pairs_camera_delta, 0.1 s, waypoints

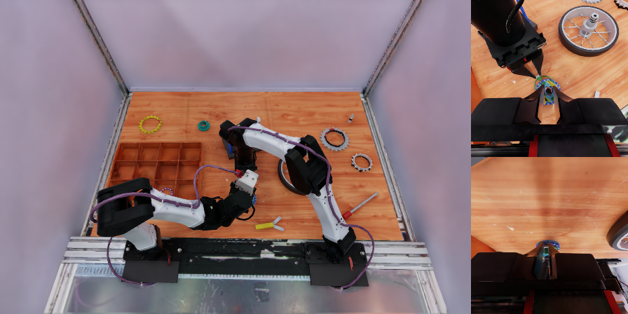R 38 88 1000, 4 58 81, 100 -4 -2, 11. L 44 125 940, 46 -44 77, 86 44 -27, 22. Camera 936, -2 -51 -86

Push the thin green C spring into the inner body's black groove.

R: position x=+1 y=+15 z=-3 rotation rx=-0.5 ry=+0.0 rz=+0.0 grip=-11 | L: position x=+0 y=+1 z=+0 rotation rx=+0.0 ry=+0.0 rz=-0.2 grip=-22
